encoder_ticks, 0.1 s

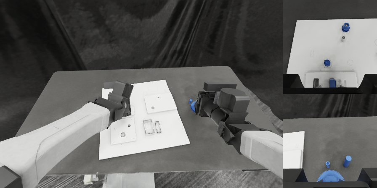R joints -4 92 46 16 1 0, 430 -282 73, 86 -7 -50, -8 -100 0, 30. L joints -27 116 81 -19 -21 -25, 446 75 32, 64 8 -76, 9 -100 -2, 37. Camera 157 -11 544, 61 -2 -79, -6 -100 -2
2002,3095,2569,2232,2055,2048,30,1744,3371,2970,1827,1809,1766,37

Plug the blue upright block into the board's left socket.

2056,3089,2632,2141,2072,2060,0,1774,3275,2984,1782,1829,1805,38
